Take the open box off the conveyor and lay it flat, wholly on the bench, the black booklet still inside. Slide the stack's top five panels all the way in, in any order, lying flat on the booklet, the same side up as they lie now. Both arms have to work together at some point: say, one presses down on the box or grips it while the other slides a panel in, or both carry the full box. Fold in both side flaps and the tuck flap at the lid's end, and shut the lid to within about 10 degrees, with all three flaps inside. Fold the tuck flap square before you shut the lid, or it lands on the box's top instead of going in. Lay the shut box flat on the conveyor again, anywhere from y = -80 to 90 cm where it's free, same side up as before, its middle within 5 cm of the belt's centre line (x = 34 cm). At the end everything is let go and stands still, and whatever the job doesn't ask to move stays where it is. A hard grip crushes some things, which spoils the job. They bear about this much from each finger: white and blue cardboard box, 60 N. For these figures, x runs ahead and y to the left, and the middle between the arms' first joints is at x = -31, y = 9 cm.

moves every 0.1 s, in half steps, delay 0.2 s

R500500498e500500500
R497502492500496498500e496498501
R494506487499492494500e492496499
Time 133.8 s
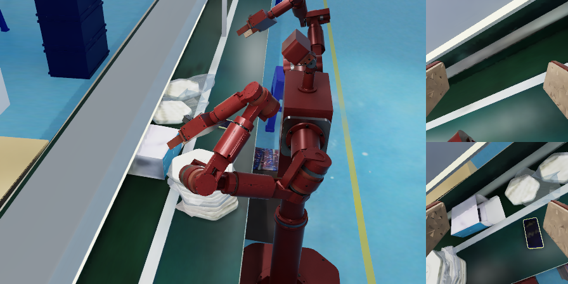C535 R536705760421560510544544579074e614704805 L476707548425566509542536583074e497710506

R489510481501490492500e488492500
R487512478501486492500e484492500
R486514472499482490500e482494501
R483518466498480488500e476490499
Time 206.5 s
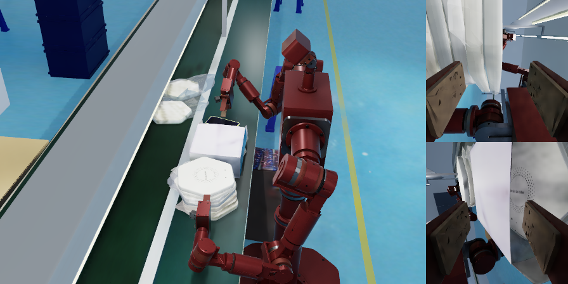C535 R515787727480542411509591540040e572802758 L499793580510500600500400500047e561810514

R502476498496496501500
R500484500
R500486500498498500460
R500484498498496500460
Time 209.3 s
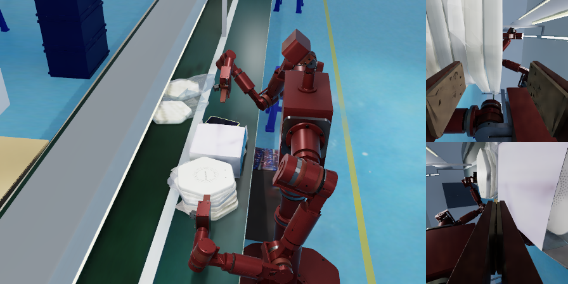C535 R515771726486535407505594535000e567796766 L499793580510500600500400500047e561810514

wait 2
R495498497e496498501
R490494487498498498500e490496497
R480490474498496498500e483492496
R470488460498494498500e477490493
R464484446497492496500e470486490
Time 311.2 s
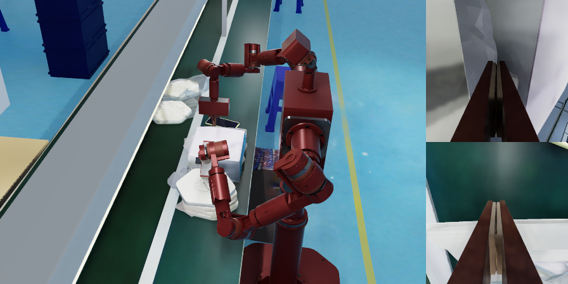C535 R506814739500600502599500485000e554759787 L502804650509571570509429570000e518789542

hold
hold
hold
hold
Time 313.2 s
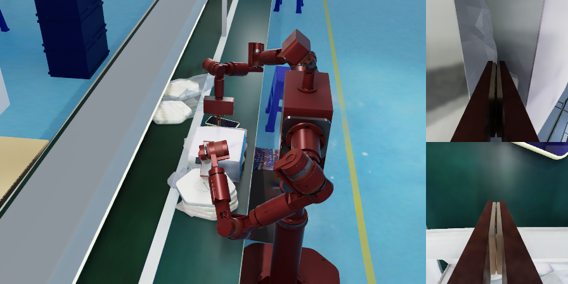C535 R511814740500600500599500486000e559759791 L502804650509571570509429570000e518789542

R509500505
R508500503e508486511
R506500503e508484511
R506500503
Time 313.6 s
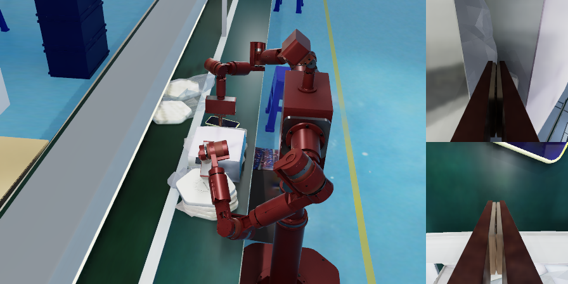C535 R514814741500600499599500486000e561758792 L502804650509571570509429570000e518789542

R506500503
R504502501498502500500
R504502501
R504500501
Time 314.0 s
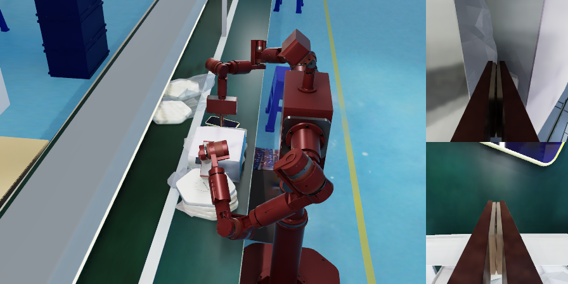C535 R515814741499600498599500486000e562756794 L502804650509571570509429570000e518789542

R504500501
R504500501e505486507
R505500503e505484509
R505500503
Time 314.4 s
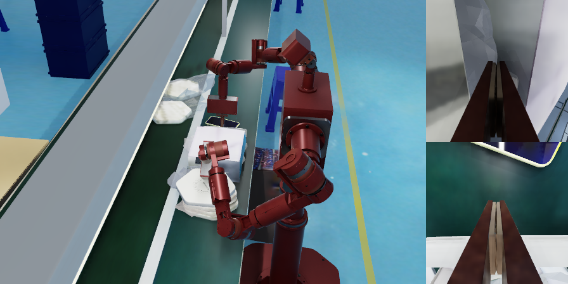C535 R516814741499600498599500486000e563756795 L502804650509571570509429570000e518789542

R504500501
R504500501
R504500501
R504500501
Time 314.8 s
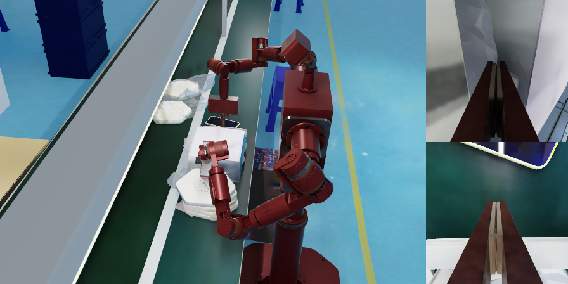C535 R517814742499600498599500486000e564754796 L502804650509571570509429570000e518789542

Re505488505
Re503488506
hold
hold
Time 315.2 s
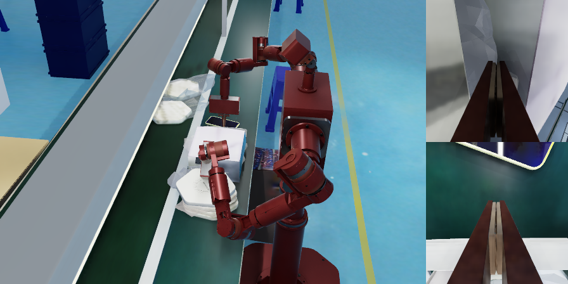C535 R518814742499600498599500486000e565753797 L502804650509571570509429570000e518789542

hold
R500512500482500502500
R500524500466500505500
R503528504466502505500
R502526502466500505500
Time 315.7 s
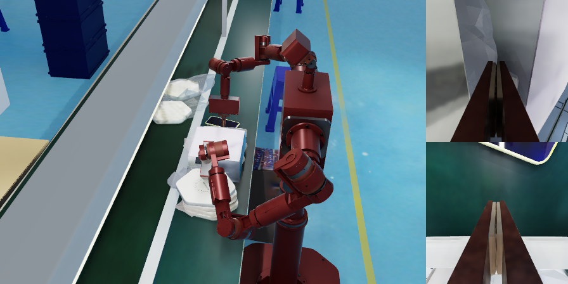C535 R517815741498599488599501487000e569752799 L502804650509571570509429570000e518789542

R501522496464502503500
R501518494464502503500
R500502488476502501500
R499488482486502500500
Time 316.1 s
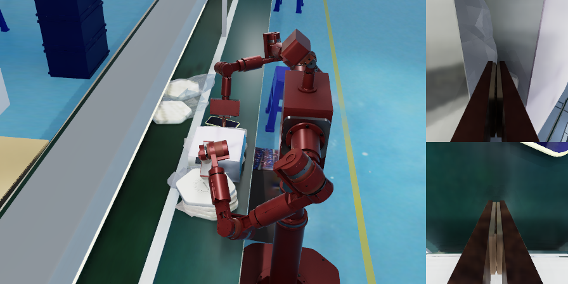C535 R517820740494592462599501487000e582750804 L502804650509571570509429570000e518789542

R497480478488500502500
R497482478488500502500
R497482480490500503500
R498482482
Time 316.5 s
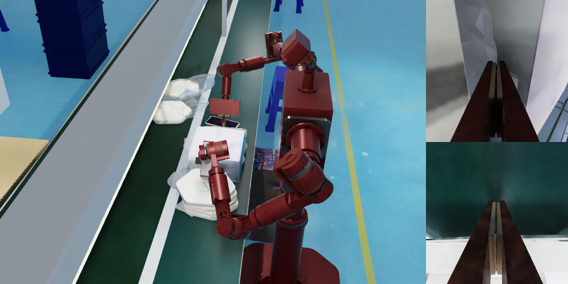C535 R517818737493587451599500486000e585749805 L502804650509571570509429570000e518789542

R498482482
R497480480
R497480480
R497480480
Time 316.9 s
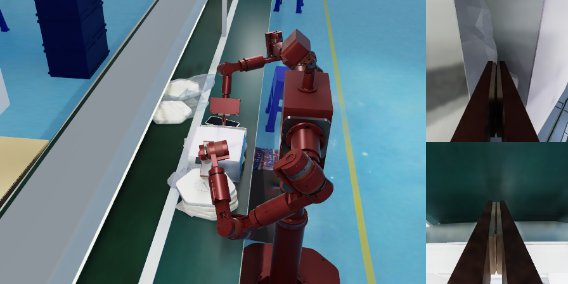C535 R516814733492585448599500485000e584749805 L502804650509571570509429570000e518789542

R497480480
R495482480
R496484486
R498488482
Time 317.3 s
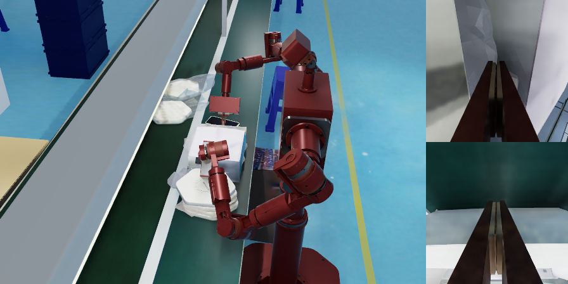C535 R516810729492585448599500485000e582750804 L502804650509571570509429570000e518789542

R495490477
R495490477498500500500
R495492480
R496492482
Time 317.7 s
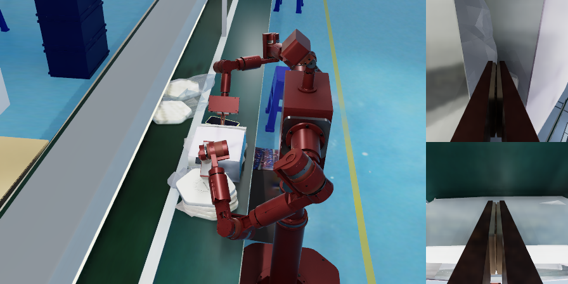C535 R515807724492585448599500485000e579751803 L502804650509571570509429570000e518789542

R498492482
R498494484
R496498486498500500500
R494500487496500501500e494494499
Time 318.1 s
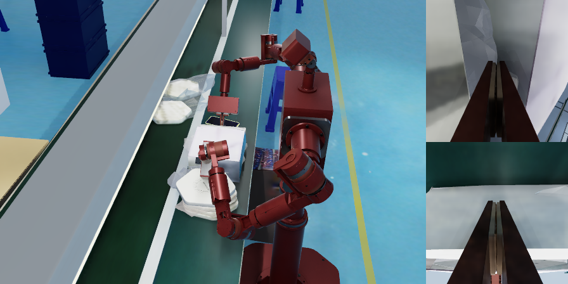C535 R514805720492585448599500485000e576752802 L502804650509571570509429570000e518789542

R494500489e494492499
R495500491
R497500492498500500500
R497500494
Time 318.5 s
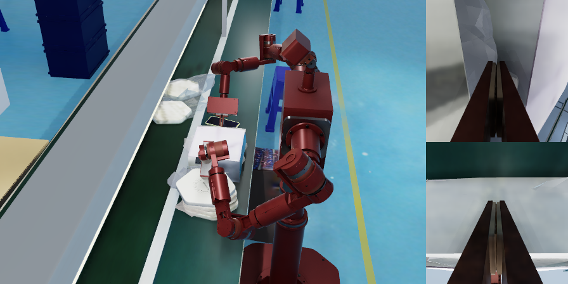C535 R513805718492584446599501486000e574752801 L502804650509571570509429570000e518789542

R497500492498500500500
R497500492
R497500494
R497500494498500500500
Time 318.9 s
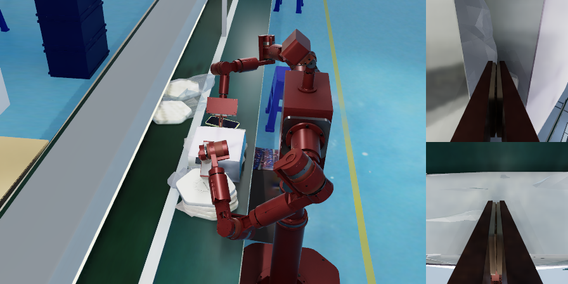C535 R512805716492583445599501486000e574752801 L502804650509571570509429570000e518789542

R497500494
R497500494
R497502496
R497500496498500500500
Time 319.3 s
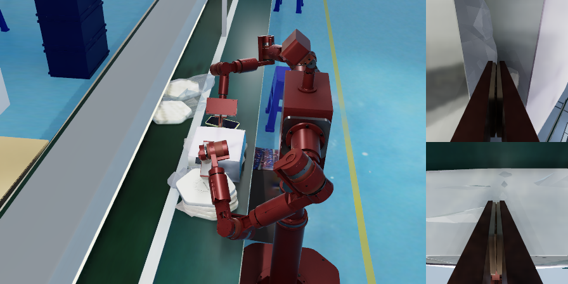C535 R512805715491583445599501486000e573753800 L502804650509571570509429570000e518789542

R499500496e498490502 L500500502
R499500496e496488503 L499500504
R497500496 L499500506e492492499
R499500496 L501500504e492492499
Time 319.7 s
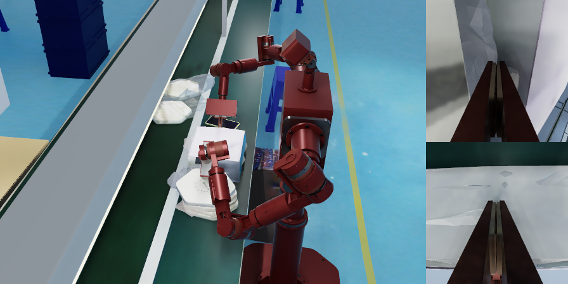C535 R512806714492582444599500486000e573753800 L502804650509571570509430570000e517789542

R499500494 L501500504500502500500
R497498494 L499500506
R497498494 L499498506
R497500494 L501498506
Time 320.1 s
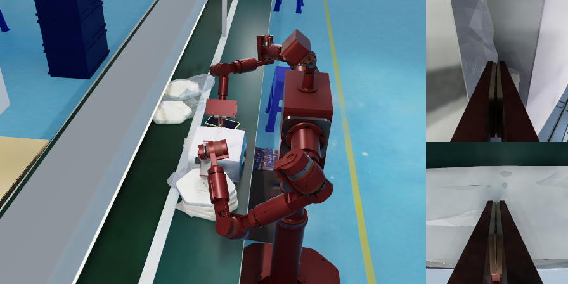C535 R512806714492583445599500486000e572752800 L501804651509571569510430571000e516787542

R497500494 L501498506
R497498496 L501498506
R497498496 L501498506
R497498496 L501498506
R497498496 L501498506
R499498496 L501498504
R497498496 L501498504
R497498496 L503498504
R499498496 L501498504
R497498496 L501498506
R497498494 L501498504
R497498496 L501498504
R497498496 L503498506
R497496494 L501496506
R497494494 L501494506
R497484496 L501484506
R499474496 L501474506
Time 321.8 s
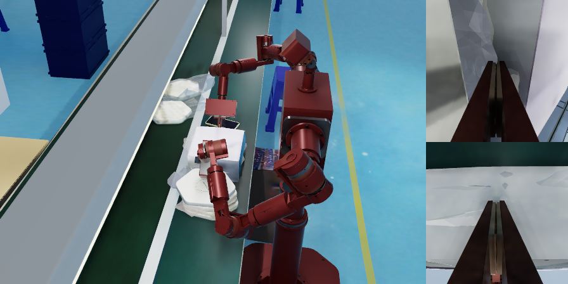C535 R511806715492583445599501486000e572752800 L501804651509572569510431571000e516787543

R501474494 L503472504
R497472494 L503470504
R497470496 L503470504
R499472496 L503472506
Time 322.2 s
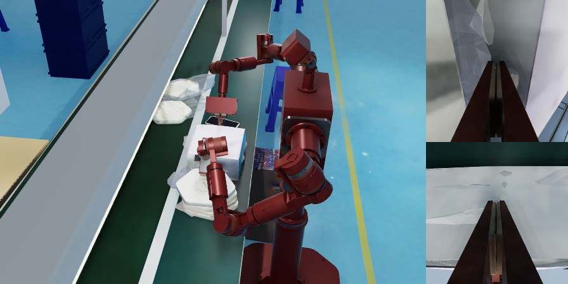C535 R512802714492584446599500485000e571751800 L501801651509573568510431572000e514785544

R499484496 L501484506
R499494496 L501492504
R499496494 L503494504
R497496494 L503496504
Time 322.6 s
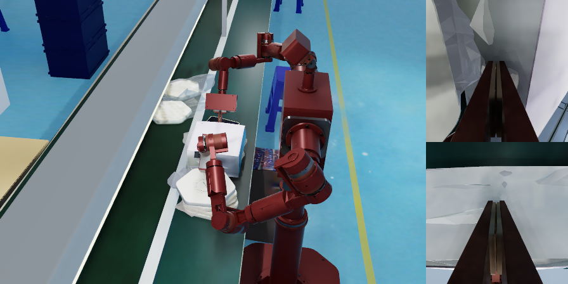C535 R512799715492584446599500485000e570749800 L501797651509573568510431572000e513783545

R497496496 L503496504
R499496496 L503494506
R499496494 L503496506
R499496494 L503496504
R499496496 L503496504
R499496496 L503496506
R499496494 L501494504
R497496494 L501494504
R497496496 L503496506
R499498496 L503496504
R499496494 L503496504
R499496494 L503496506
R497496496 L501496504
R485496496498502500500 L489494506502498498500
R475496495498504500500 L479494507502496498500
R471496496498506500500 L475494508502494500500
R471496498498506500500 L475494508502494500500
R471494498498506500500 L475494508502494500500
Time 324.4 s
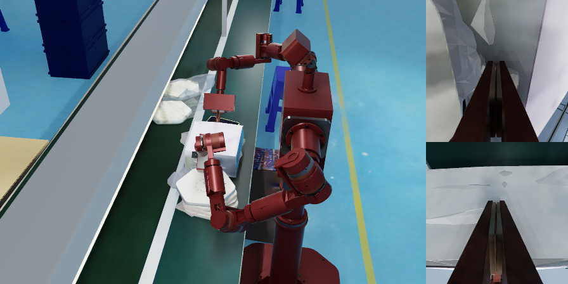C535 R508799715491584446599500483000e568750799 L497797651508573568508432573000e512783545

R471494496498506500500 L475494508502494500500
R471496496498506500500 L475494508502494500500
R481496495 L485494508
R481496497498504500500 L485494508504496499500
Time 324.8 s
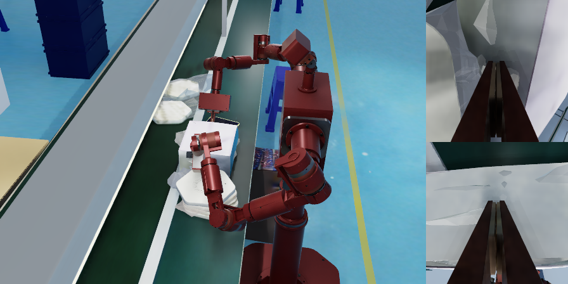C535 R502799715489584446598500479000e566751798 L491797651505573568505432573000e511781545

R473496498498506500500 L479494509504494499500e489488495
R471494498498508502500 L477494509502494500500e487484496
R471494498498508502500 L475494510502494500500
R469496498498506500500 L475494510502494498500
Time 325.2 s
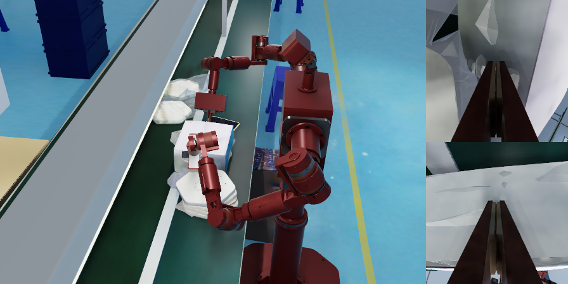C535 R498799716487584447597500476000e563752796 L486797652502573569502431573000e509780545

R471496496498506500500 L475494510502494498500
R471494496498506500500 L477494511502494500500
R481494497 L487494510
R481496497498504500500 L485494508504498499500
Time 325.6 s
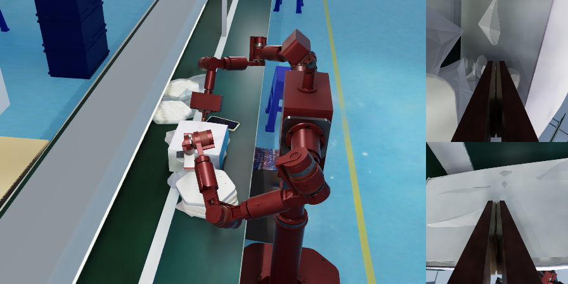C535 R492799717484584448596500471000e561752795 L480797653499573568499432573000e508777546

R473496498498506500500 L479494509504496499500
R471494498498506500500 L477494509502494500500
R471496498498506500500 L475494512502494500500e488484500
R471494496498506502500 L475494512504494499500e488482500
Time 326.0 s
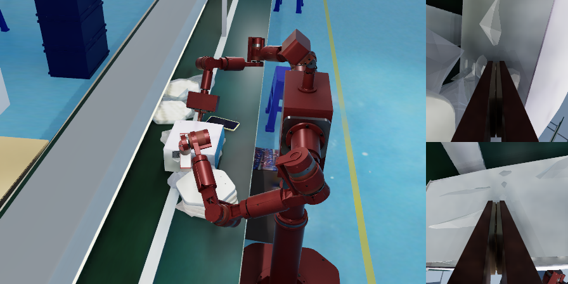C535 R487799717482584449595500467000e558753793 L475797653496573568497432573000e507776546

R471494496498506502500 L477494509502494500500
R471494498496506501500 L477494509502494498500
R481496497 L487494508
R481496493498504500500 L487494506502498500500
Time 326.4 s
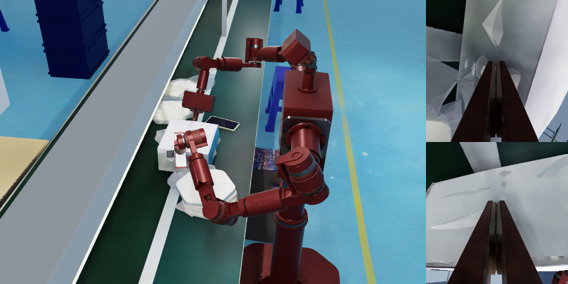C535 R481799718480584449593500463000e556753791 L469797654493573568493432573000e505773547

R475496491498506500500 L478496505502496500500
R471496492498506500500 L477494505504494499500
R471494492498506502500 L478494503504494499500
R471494492498506502500 L476496503502496500500
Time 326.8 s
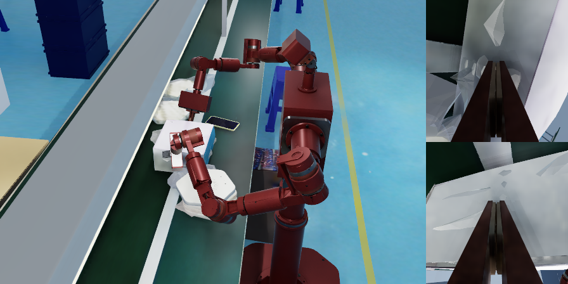C535 R476799718478584450592500460000e553754789 L464797654491573568491432572000e504772547

R471496492e481512480 L474496504502496500500e490484499
R471496492498504500500e481512478 L477494505502494500500
R481496491 L484494504
R482496486498504500500 L486496500502496500500
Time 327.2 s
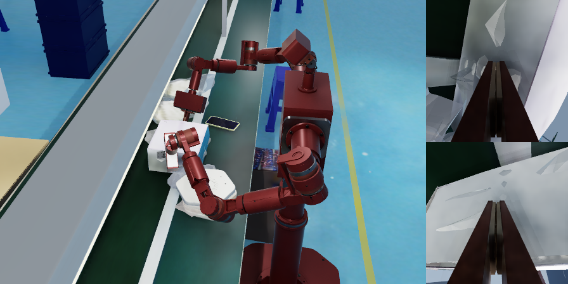C535 R470799718476584451590500456000e550755786 L459797653488573567488431572000e503770547

R475496483498506500500 L481496495
R473496482 L479496493504496499500
R473496482498504502500 L479496493504494499500
R482496484 L486496498
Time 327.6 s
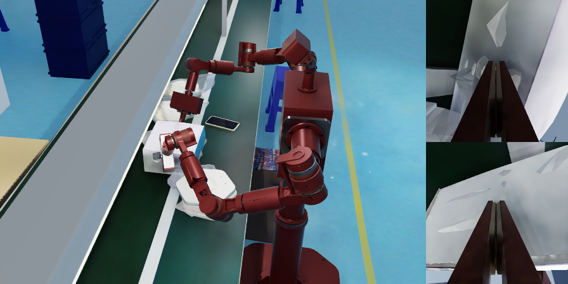C535 R466800716474584452588500453000e546755783 L454797652485573567486431571000e502769547

R482496484498504500500 L486496498502498500500e493488495
R475496483 L479496495502496500500
R475496481498504500500 L477496493502496500500
R475496481498506502500 L479496493502496500500
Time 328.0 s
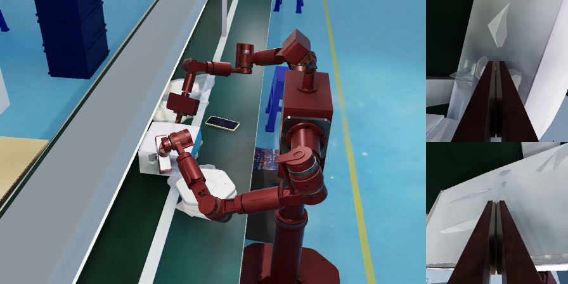C535 R461800714473584453587500450000e543756779 L450798649483573567483431571000e502768546

R480496485 L485496496
R480496489498502500500 L484496500502496500500
R474496489498504500500 L478496499502494500500
R472496488498506500500 L476496499
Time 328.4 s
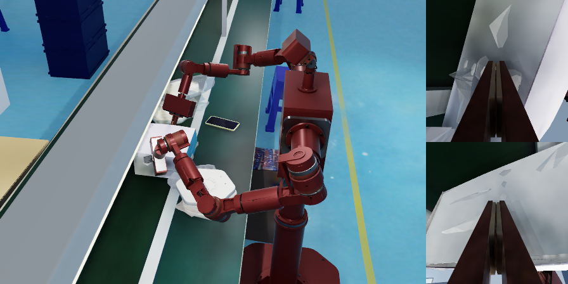C535 R456800712471584453585500447000e540756776 L445798647481573566481431570000e501766545

R472496488498506500500 L478496499502496500500
R472496488498504502500 L478496499502494500500
R472496488500504502500 L476498499502494500500
R472496488500506500500 L476496499502494500500
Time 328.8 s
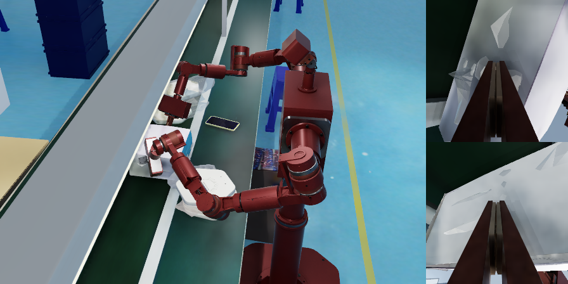C535 R451800711469583454583500444000e537755772 L439798645478572565478431569000e500765546

R476496489 L480496501
R475496491498504502500e487506478 L478496503502496500500
R471496492498506502500e486504476 L476496503502494500500
R473498492498506500500 L476496503
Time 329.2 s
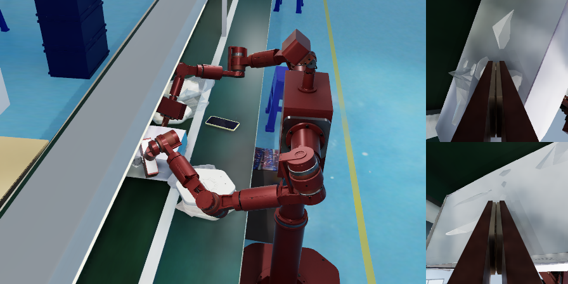C535 R445801709467584456581500441000e534754768 L434798644476572565476431568000e499763547

R473496492 L476496503502496500500
R473496492498504502500 L476496503502494500500
R473496492498506502500 L478498503502494500500
R477496491 L480498505
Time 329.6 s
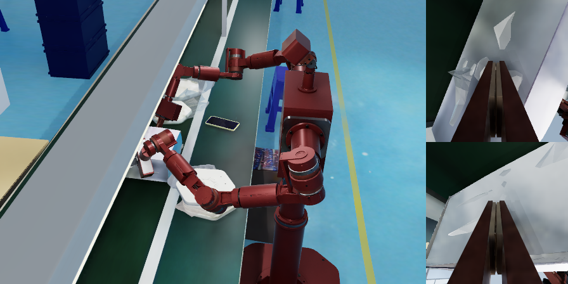C535 R440801709466583457578500438000e531754763 L428798643473572564473431567000e499761549

R479494493500504500500 L482496504502498500500
R485494494 L491494505e494484501
R493502495 L499502506e497492496
R497510494 L501510506
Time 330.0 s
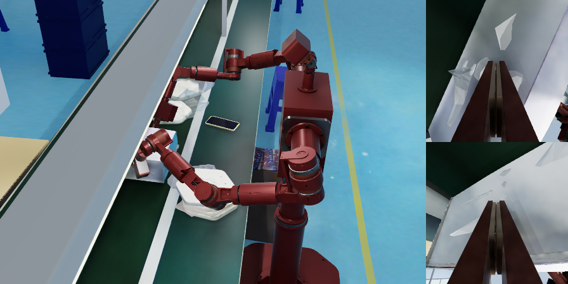C535 R435801708464584459576500435000e529753760 L423799643471572563471431566000e498758552

R499510494 L503512506
R499508496 L503510506
R499502496 L503504506
R497502496 L503502506
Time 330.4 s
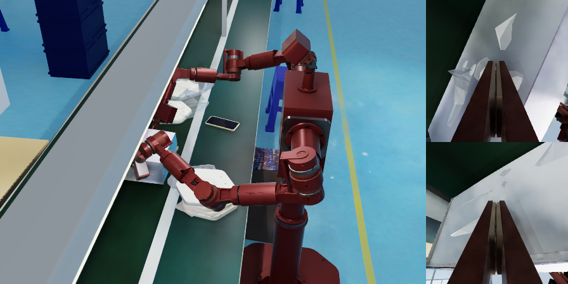C535 R435804708464584459576500434000e529754759 L423801643471572563471431566000e498758551

R497506496 L503506506
R499504494 L503506506
R499504494 L503504506
R497504494 L503504506
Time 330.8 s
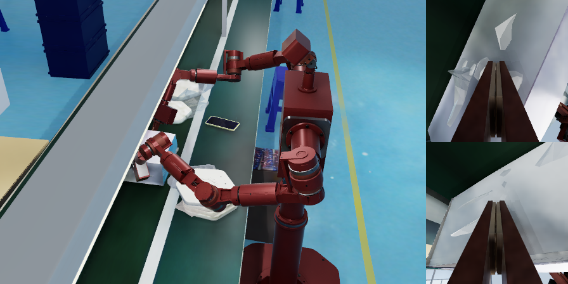C535 R435805708464584459576500435000e529754759 L423803643471572563471431566000e498759551

R497502496 L503504506
R499500496 L503502506e497494494
R499500494 L503502506e497492494
R497500496 L500500502
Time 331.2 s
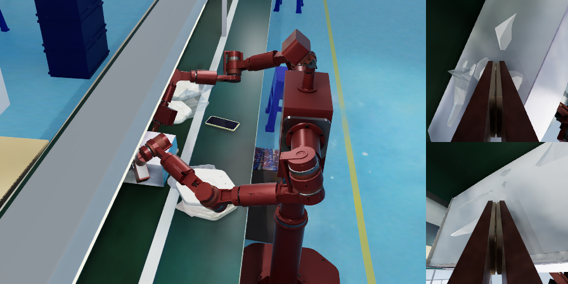C535 R435807708464584459576500435000e529755759 L423804643471572563471431566000e499759551

R498498498
R500496500 L502498502
R500498500 L502498500
R498500500 L500500500
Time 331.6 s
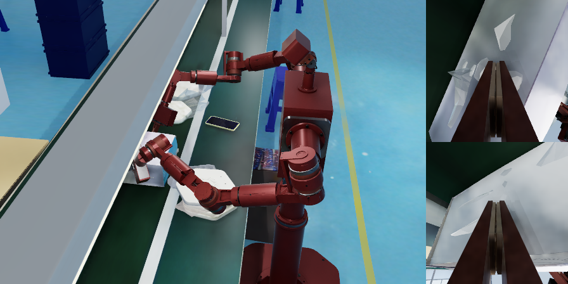C535 R435807708464584458576500435000e529755759 L423805643471572563471431566000e498759551

R498498502 L500500500
R500498502 L500498500
R500500502 L500498498
R499500504 L502500498
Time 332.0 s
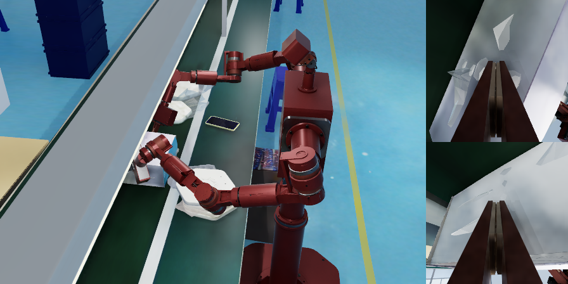C535 R435807708464583458576500435000e529756759 L423805643471572564471430565000e498759550

R499500504 L502502498
L500502498
hold
hold
